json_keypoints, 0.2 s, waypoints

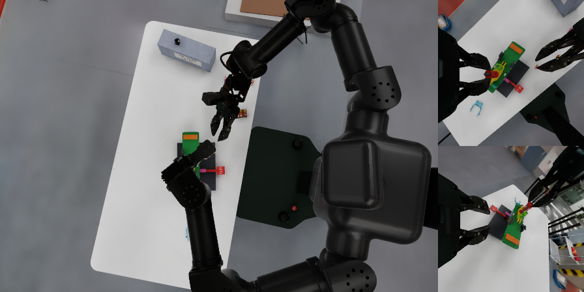R 403 -92 122, 15 75 -65, 67 -56 -49, 34. L 480 67 189, 0 -1 -100, -78 62 -1, 24. Camera 368 57 1193, 2 -11 -99, -98 -22 1
{"right": {"points": [384.0, -182.1, 199.1, 384.3, -77.2, 134.9, 420.7, -107.6, 108.4]}, "left": {"points": [480.9, 68.7, 309.5, 463.2, 80.8, 189.3, 497.4, 53.4, 189.6]}}

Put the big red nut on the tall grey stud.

{"right": {"points": [383.8, -182.1, 199.1, 384.4, -77.3, 134.7, 420.5, -107.5, 108.4]}, "left": {"points": [481.0, 69.1, 306.6, 474.4, 77.1, 186.6, 485.5, 60.5, 186.6]}}
